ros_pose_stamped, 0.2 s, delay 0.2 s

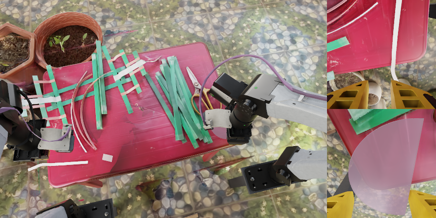R 153 -198 57, -4 -3 -100, 97 -25 -3, 53. L 203 340 111, -2 0 -100, -99 16 2, 18. Camera 3 54 743, 36 -8 -93, -22 -98 0
right_pose: {position: {x: 0.1534, y: -0.1979, z: 0.0569}, orientation: {x: -0.791, y: -0.611, z: 0.026, w: 0.002}}
right_gripper: {position: 0.0529}
left_pose: {position: {x: 0.2029, y: 0.3401, z: 0.1113}, orientation: {x: 0.650, y: -0.760, z: -0.007, w: 0.007}}
left_gripper: {position: 0.0182}

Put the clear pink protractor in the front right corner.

right_pose: {position: {x: 0.1535, y: -0.2111, z: 0.0316}, orientation: {x: -0.775, y: -0.632, z: 0.002, w: -0.003}}
right_gripper: {position: 0.0419}
left_pose: {position: {x: 0.2027, y: 0.3400, z: 0.1110}, orientation: {x: 0.650, y: -0.760, z: -0.008, w: 0.007}}
left_gripper: {position: 0.0196}
